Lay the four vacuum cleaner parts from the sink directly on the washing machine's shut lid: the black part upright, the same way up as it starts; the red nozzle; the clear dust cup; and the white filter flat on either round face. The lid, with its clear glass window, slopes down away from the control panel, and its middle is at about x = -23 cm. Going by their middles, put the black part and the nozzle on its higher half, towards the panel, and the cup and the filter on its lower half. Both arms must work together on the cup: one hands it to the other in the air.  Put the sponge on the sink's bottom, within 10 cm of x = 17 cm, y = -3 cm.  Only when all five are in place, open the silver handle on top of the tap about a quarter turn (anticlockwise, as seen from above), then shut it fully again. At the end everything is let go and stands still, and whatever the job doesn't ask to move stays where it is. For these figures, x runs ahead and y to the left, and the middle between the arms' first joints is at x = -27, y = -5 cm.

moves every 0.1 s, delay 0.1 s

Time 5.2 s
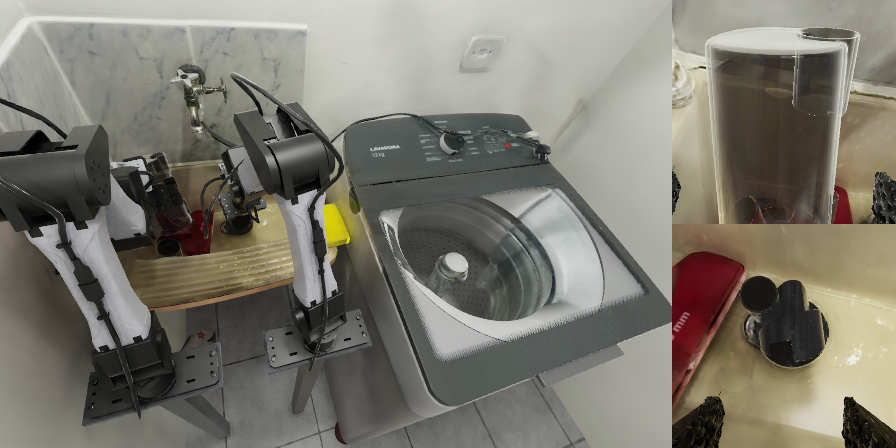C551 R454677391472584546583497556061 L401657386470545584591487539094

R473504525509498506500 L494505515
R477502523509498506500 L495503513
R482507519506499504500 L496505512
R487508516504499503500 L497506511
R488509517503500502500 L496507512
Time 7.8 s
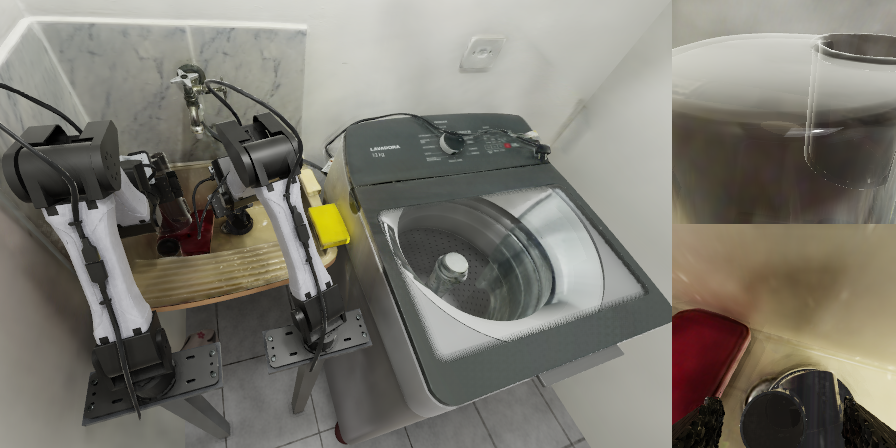C551 R441689405466578552582497558061 L396662398470544585591488539094

hold
hold
hold
R500500500500499500460 L500500500500500500474
R500500500500500500460 L500500500500500500474
R500500500500499500468 L500500500500500500486
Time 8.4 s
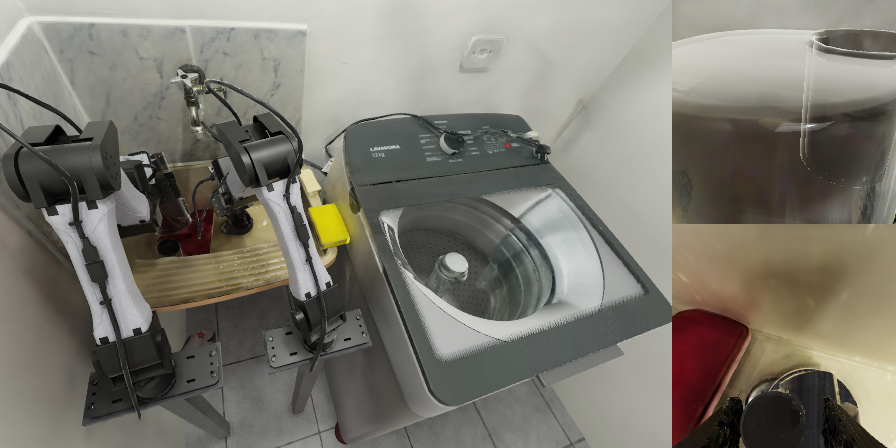C551 R441689405466578552582497558034 L396662398470544584591488539082

R500500500500499500484 L500500500500500500487
R500500500500499500484 L500500500500500500487
R500500500500500500484
R504489489 L499489498503500502490
R509478479 L499477496506500505490
R514468469 L499466495508501507490
R516457465 L499456493511501509490
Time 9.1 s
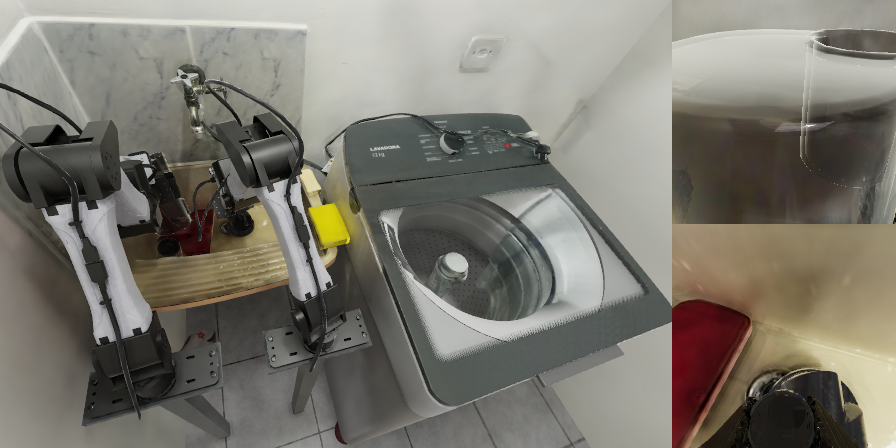C551 R443688401466579551581497558026 L397662397470544585591488539082

R517448469501502501490 L499445493513501511490
R520446470501504501490 L499434496516502512490
R528447469500507500490 L501421496519505513490
R524465476498507499490 L499427500519505511490
R528468475497509498490 L502423497519507511490
